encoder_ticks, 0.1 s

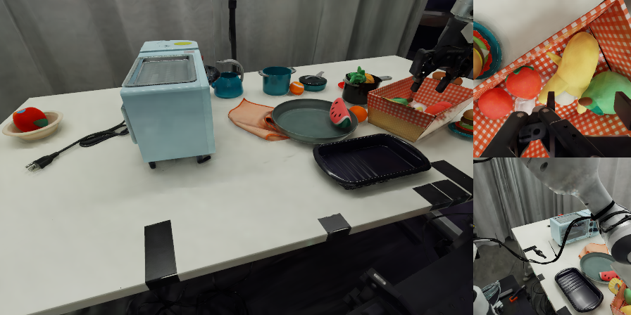R joints -27 14 -8 -125 10 146 -17, 483 -327 127, 11 -1 -99, 42 91 4, 65. Camera 140 373 377, 73 -30 -61, -41 -91 -3
1739,2212,1960,620,2163,3707,1852,65

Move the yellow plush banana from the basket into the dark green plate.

1740,2184,1955,581,2167,3725,1877,64
